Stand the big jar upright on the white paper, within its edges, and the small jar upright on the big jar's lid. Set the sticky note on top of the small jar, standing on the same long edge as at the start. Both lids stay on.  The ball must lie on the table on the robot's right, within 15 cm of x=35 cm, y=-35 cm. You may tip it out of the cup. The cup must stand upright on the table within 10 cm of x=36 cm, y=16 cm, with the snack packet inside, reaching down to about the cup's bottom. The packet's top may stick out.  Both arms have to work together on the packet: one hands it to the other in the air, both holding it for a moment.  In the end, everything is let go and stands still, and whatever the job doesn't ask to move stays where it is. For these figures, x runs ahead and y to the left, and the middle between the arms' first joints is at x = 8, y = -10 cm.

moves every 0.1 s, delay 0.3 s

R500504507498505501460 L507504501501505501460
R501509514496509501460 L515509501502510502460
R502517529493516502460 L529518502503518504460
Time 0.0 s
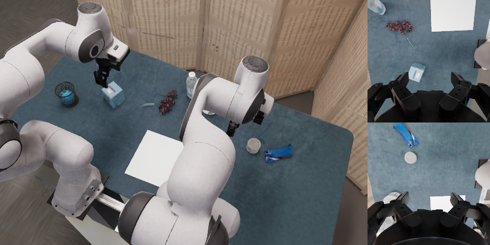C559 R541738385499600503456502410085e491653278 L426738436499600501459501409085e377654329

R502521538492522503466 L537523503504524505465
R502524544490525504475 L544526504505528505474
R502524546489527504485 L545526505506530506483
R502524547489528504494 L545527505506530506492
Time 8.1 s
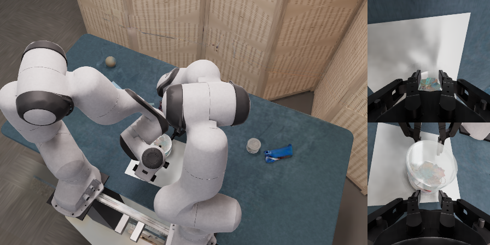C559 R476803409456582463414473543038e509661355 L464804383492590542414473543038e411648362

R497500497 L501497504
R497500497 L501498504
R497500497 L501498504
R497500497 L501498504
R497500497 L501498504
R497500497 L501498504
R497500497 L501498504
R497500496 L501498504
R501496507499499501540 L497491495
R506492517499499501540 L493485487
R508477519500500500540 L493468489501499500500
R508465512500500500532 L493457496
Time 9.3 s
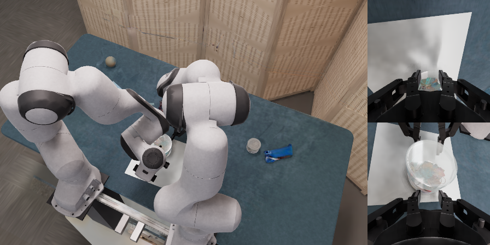C559 R476803409456582463414473543041e509661355 L464804383492591542414473543038e407648360

R518456501503494499523 L501450514497491497500
R532456498506489498514 L504452524493483494500
R553477492509483497506 L507467535490477492500
R562496486511479497500 L510478537490474491500
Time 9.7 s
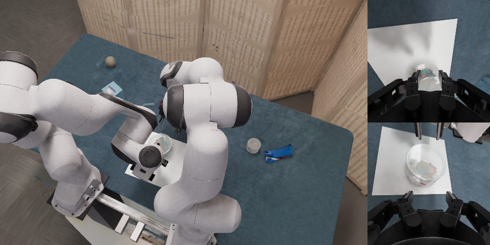C559 R480790415457582462412472539076e510658351 L464787381493591542410476537038e391647350

R564508485511477496500 L507487535492474491500
R563505486512477497500 L504489533492474492500
R563500488513477497500 L498491530492473492500
R564501486513478497500 L494494530492472493500
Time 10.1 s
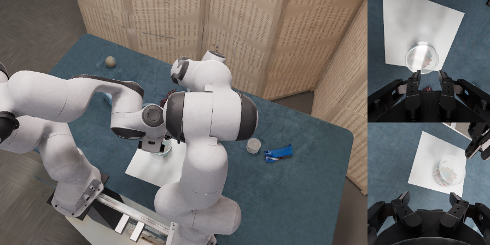C559 R504785411471589464404472507082e511653340 L468775397493596526400492502038e380647349

R563503486512477496500 L489497528493472494500
R562504487512477496500 L487498526493472495500
R562503487513477497500 L485500525493472495500
R563502486513477497500 L484501525493472496500
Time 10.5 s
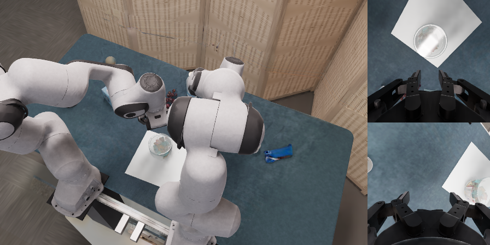C559 R528785407484595473406477474082e513650334 L467772409496599515406502466038e382647351

R560502487512478497500 L484504525494472496500
R556502488512479497500 L485506526494472495500
R544502491509484498500 L487510527495471494500
R533502493507488498500 L488513528495471494500
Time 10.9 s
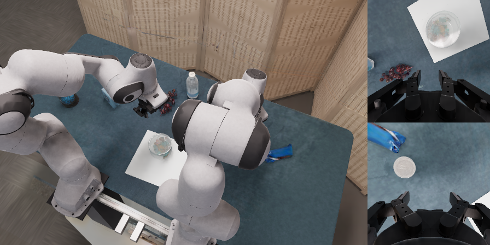C559 R558786401497599489423491436082e516649327 L460772422500600504434503425038e384647354

R513501500504493499500 L491516529496472493500
R503501501 L492518530497472493500
R498501500 L493521529498473493500
L495523527498475493500
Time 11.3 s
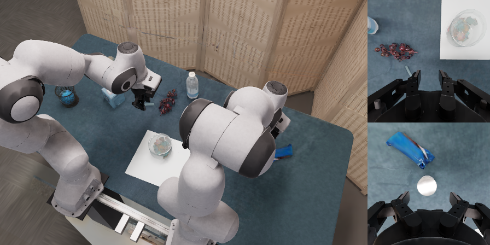C559 R572786398501600499436500423082e518649326 L454776435509600499473501404038e389646360

L498519521499480494500
L499515515499485496500
L502506505499493498500
L500502501
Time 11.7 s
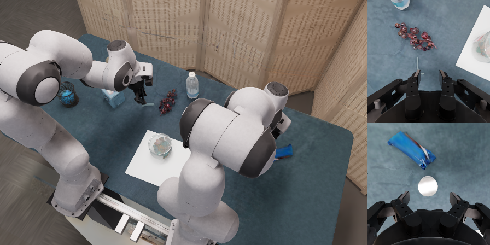C559 R572786398501600499436500423082e518649326 L451784445518598501508500400038e395646369

hold
L499500498
L500500498
L500500498
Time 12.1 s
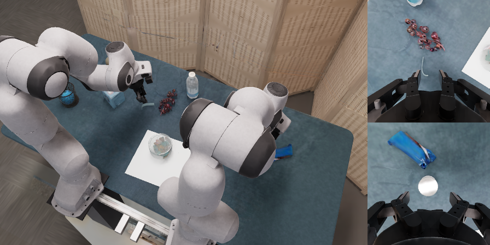C559 R572786398501600500437500423082e518649326 L452786448520598503517499401038e399647373

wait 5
R501513501 L500511506501499500500
R502525502500501501500 L501522512501498500500
R503537502 L502534516
R504537503 L505535515500498500500
R503530503 L506529511
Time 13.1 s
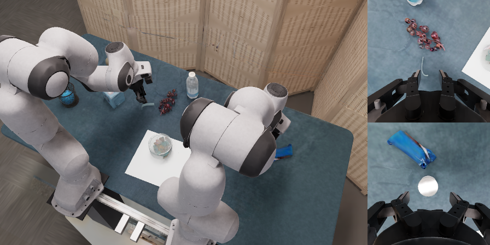C559 R572791398500600500436500423082e520650329 L451790450521598503519499402038e402649377

R501526502 L506525507
R501519502 L504518504
R501514502 L503514503
R501509502 L502509502
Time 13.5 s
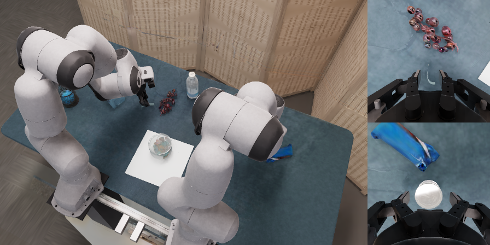C559 R573804398500600500436500423082e526655339 L453803454520598503520499402038e413654387

R500507502 L502507502
R500504502 L502504501
R501502501 L501502501
hold
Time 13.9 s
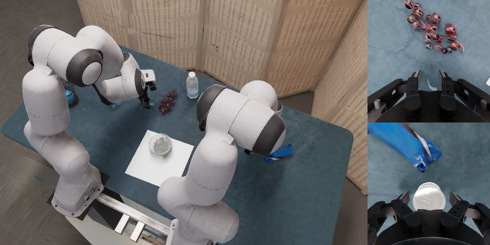C559 R573809398500600500436500423082e528657342 L454807454521598503520499402038e416656391

hold
hold
hold
hold
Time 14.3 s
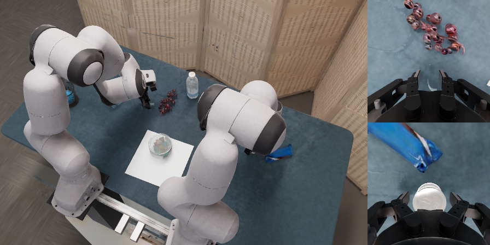C559 R573809398500600500436500423082e529657343 L454807455521598504520499402038e417656392

hold
hold
hold
hold
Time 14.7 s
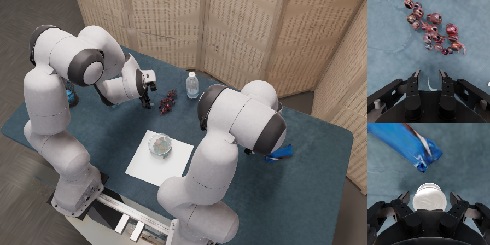C559 R573809399500600500436500423082e529657343 L454807455521598504520499402038e417657392

R500500500500500500460 L500500500501499500463
R500500500500500500460 L500500500501499500463
R500500500500500500460 L500500499500500500466
R500500500500500500460 L499500500500500500475
R500500500500500500460 L499500501500500500484
R500500500500500500460 L500500500500500500493
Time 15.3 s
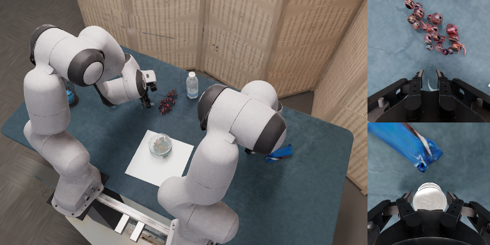C559 R573809399500600500436500423060e529658343 L454807455521598504521500402017e417657392

R500500500500500500460
R500500500500500500460
R500486500 L500487500
R500473500 L500474500
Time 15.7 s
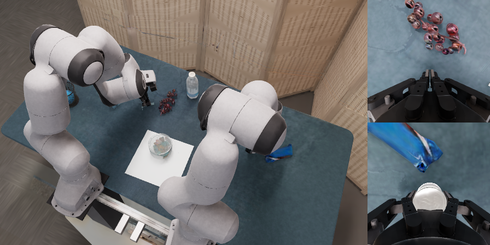C559 R573809399500600500436500423054e529657342 L454807455521598504521500402003e416656391

R490460499500499500490 L500459498500504500497
R481460497499497500490 L498456497500508500497
R463473497499494500490 L497455498499515501497
R453483498500492500490 L498454499499521501497
